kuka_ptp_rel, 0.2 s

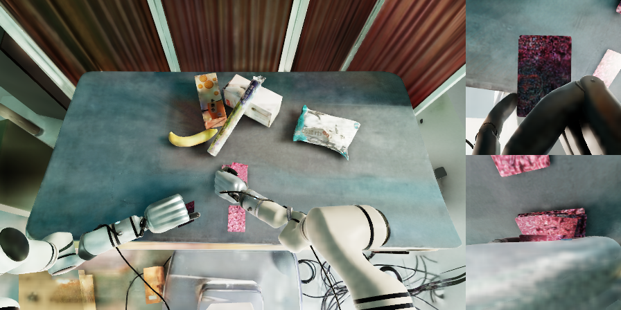R joints 89 -103 -23 -72 -46 50 -56, 468 -25 45, 34 -21 -92, 29 95 -11, 55, tips -23 88 134, -31 133 144, -31 81 87, -46 85 74, -65 86 72. L joints -59 -85 32 -75 94 80 15, 336 128 86, -4 -29 -96, 31 -92 26, 54, tips 6 88 136, 19 133 146, 23 83 92, 38 90 76, 56 92 67. Camera 194 -30 854, 42 1 -91, -2 -100 -2

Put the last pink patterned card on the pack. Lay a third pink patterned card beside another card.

R: PTP_REL {A1 -4.50, A2 -5.24, A3 -0.99, A4 7.89, A5 -4.00, A6 3.57, A7 1.30}
R: GRIP(43.4)
L: PTP_REL {A1 0.49, A2 0.27, A3 0.30, A4 -0.43, A5 0.68, A6 0.41, A7 4.51}
L: GRIP(42.6)
